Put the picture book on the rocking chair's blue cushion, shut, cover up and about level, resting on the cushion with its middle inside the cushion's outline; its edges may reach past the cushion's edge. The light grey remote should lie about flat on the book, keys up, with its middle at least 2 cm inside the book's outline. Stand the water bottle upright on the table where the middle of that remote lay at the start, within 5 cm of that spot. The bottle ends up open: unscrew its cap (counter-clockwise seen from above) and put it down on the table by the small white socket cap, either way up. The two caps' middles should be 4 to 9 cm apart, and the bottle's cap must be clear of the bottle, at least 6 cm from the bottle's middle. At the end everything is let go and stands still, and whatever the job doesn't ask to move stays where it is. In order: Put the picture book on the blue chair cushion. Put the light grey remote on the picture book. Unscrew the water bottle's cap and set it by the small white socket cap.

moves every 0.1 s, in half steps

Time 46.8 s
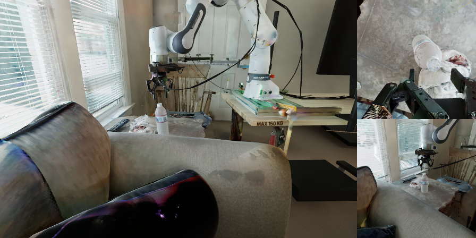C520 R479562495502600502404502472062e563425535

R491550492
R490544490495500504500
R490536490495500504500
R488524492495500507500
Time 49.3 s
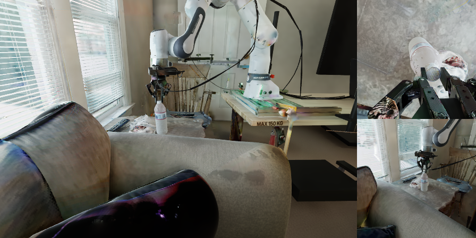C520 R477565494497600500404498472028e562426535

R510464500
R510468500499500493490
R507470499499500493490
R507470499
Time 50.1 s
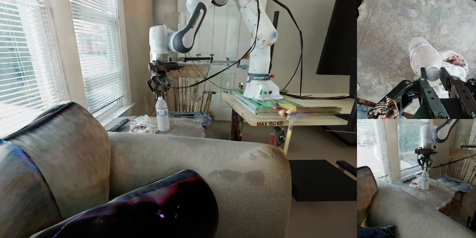C520 R478560494500600500404500472028e565423535

R497506500
R496508498
R496506498
R496506498
R496506498
R496506498
R496506498
R496504498
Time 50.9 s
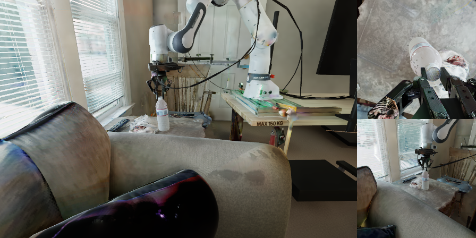C520 R478560494501600500404501472028e564424535

R496502498
hold
hold
hold
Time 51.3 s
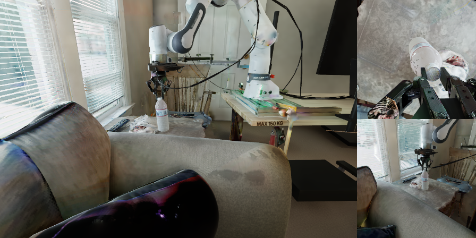C520 R478560494501600500404501472028e564424536

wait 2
R507500515
R513498533
R529496572
R545492605
R559486635
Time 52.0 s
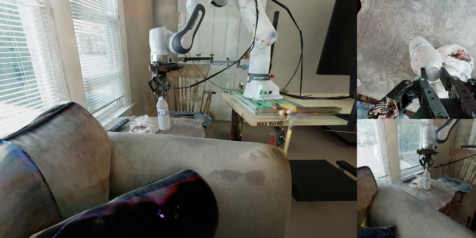C520 R480561503502600500404502472028e565423539

R567480648498502504490
R570478651499506506490
R570478651499510506490
R565480648501514504490
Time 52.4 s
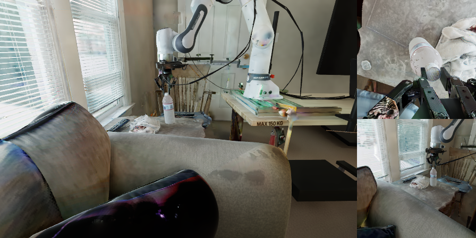C520 R486561526503600499403502475028e572418546

R556484647502516506490
R548488643502520506490
R541492641502520506490
R536506615501518504490
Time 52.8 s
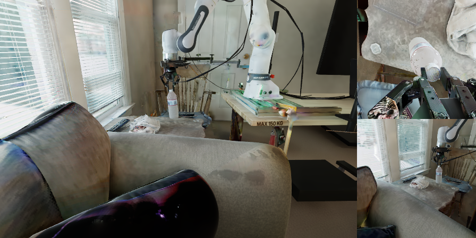C520 R491560546502600499402502483028e577416550

R527520588501514504490
R520534548501510504490
R512544516499504506490
R507544499
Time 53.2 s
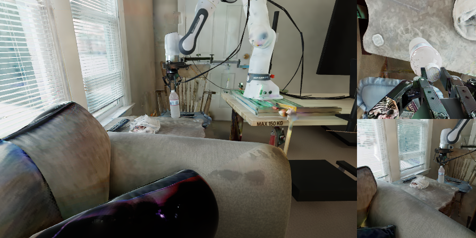C520 R494564557502600499401502489028e577417554

R505538496
R504528499
R502522503504500505490
R504518502505500503490
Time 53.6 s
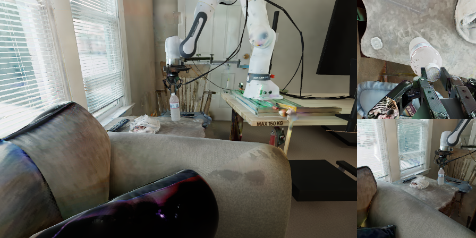C520 R495568556502600497401502489028e575419556

R505518503507500505490
R508518501507500505490
R511518501505502503490
R514518502
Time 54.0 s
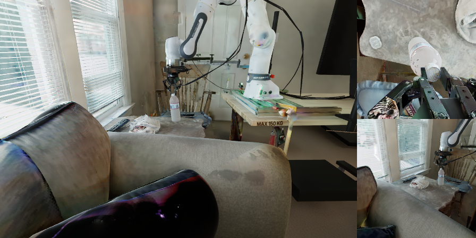C520 R494569556501600498401501488028e574420555

R514518502
R514518502
R514518502
R514518502
R514518502
R514518502
R514518502
R514518502
R514518502
R520526499
R526534500
R530540499502496503490
R534546498502490503490
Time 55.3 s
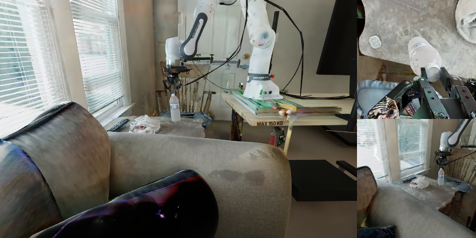C520 R494569556501600499401501487028e574419555

R534544498502472503490
R534544498501454502490
R533544499500432500490
R533544499499418498490
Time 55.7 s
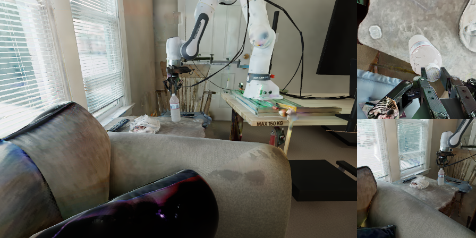C520 R495569556500600501406500465028e575419555

R533544499497410500490
R530544499496406498490
R530544499496404498490
R530544499496402498490
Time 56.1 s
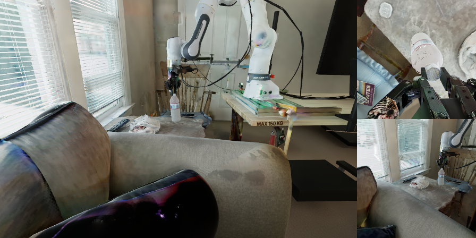C520 R495569556499600502432500426028e576420558

R530544499498402497490
R530544499496402495490
R530544499496404495490
R528544500496404495490
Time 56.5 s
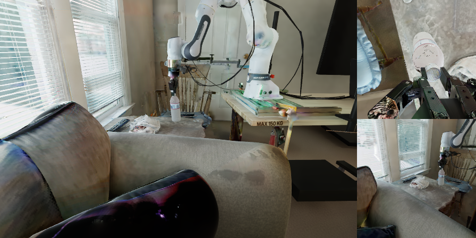C520 R495569556497600501475501403028e577421562

R522536503498408494490
R515528503498410494490
R510520503498416494490
R503514500498422494490
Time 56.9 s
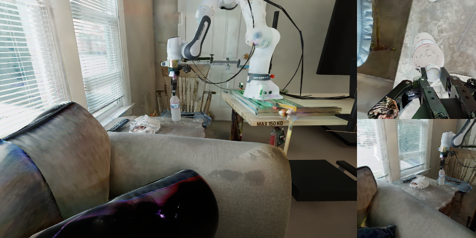C520 R495569557498600501518501402028e578422566

R499506498499432496490
R494500499498440497490
R496496498499452498490
R497494500500460500490
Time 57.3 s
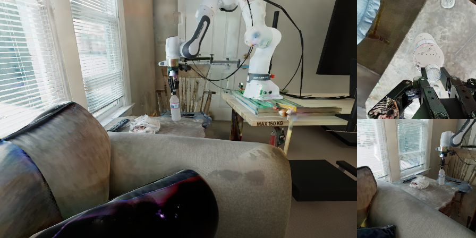C520 R494568557500600500545499411028e579423569

R500492500500470500490
R502490499500476500490
R503482498501484502490
R504476499501490502490
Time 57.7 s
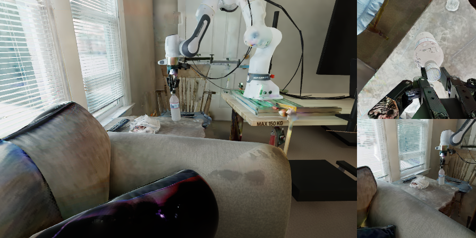C520 R494566557500600499555499416028e580423570

R515464496501494502490
R523454494
R546460487
R566470480
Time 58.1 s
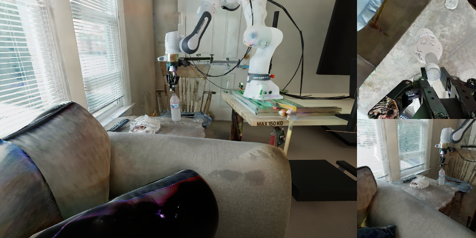C520 R493561556499600498556499417028e583421570

R565482482
R554490488
R536494494
R526496497
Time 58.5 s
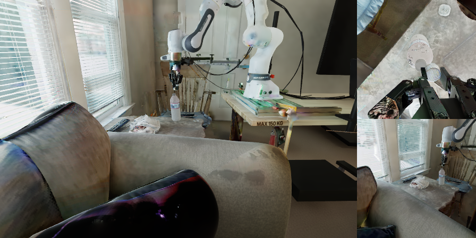C520 R499559554501600499556499417028e586417567

R520498497
R517498496
R515498496
R510498497
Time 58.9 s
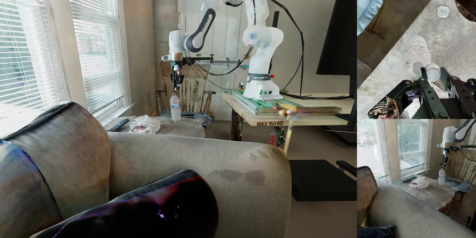C520 R501559554500600499556499417028e587416566

R504496499
hold
hold
R496500498
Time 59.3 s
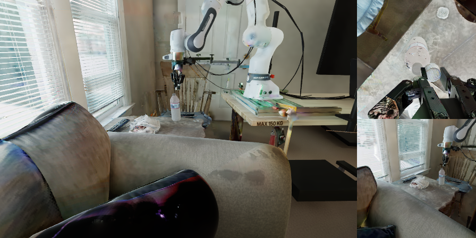C520 R501559554500600500556500417028e588415565

R496502498
R496502498
R496502498
R496502498
R496502498
R496502498
R496502498
R496502498
R496502498
R496502498
R496502498
R496502498
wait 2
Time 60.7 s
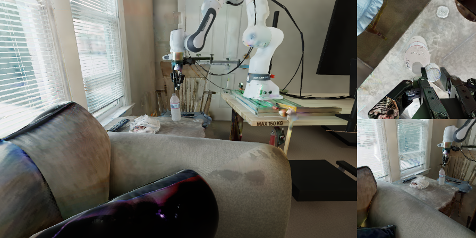C520 R501559554499600500556500417028e588416565

hold
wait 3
R512500496502506499490
R522502493502512499490
R548502480502528499490
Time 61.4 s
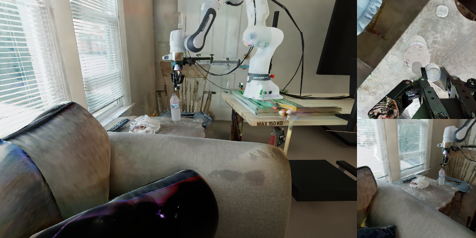C520 R501559553500600499554499416028e588415565

R575504468502542499490
R604508458502558499490
R627512454504570499490
R629548463507566499490
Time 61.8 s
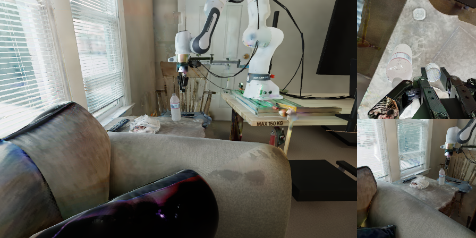C520 R512562545501600495531495405028e589413561

R621582472510560500490
R590622484510540500490
R561646487506524501490
R536664487501514502490
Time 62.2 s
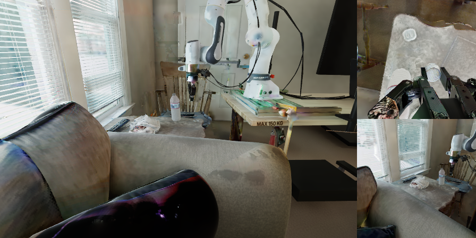C520 R525577543500600501513501401028e581417559

R521678488497508500490
R509672493499506498490
R503662495
R498634497e403622506
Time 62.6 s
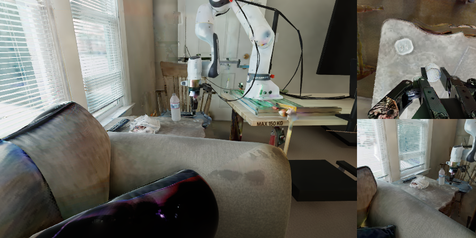C520 R528600541501600501511501401028e563433560

R493610498e431604509
R493576501
R495552504
R499532506
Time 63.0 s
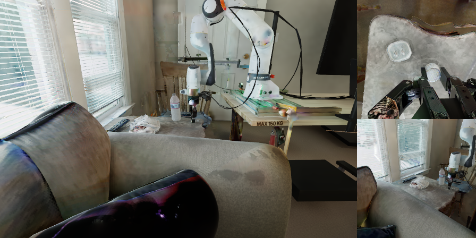C520 R527611541501600500511500401028e556444562

R501522504
R502518503
R504516505
R505512503
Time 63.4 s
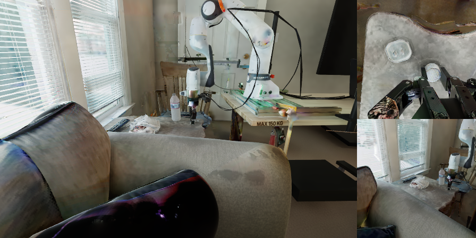C520 R527614541500600500511500401028e554447562

R505510503
R508506504498502501516
R508504504498502501516
R508502504498502501516
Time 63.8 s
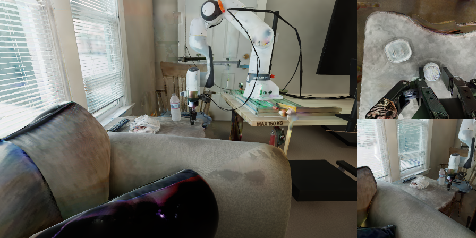C520 R527614541500600500511500401039e554448563

R508502504498502501509
R507502502
R504502502
hold
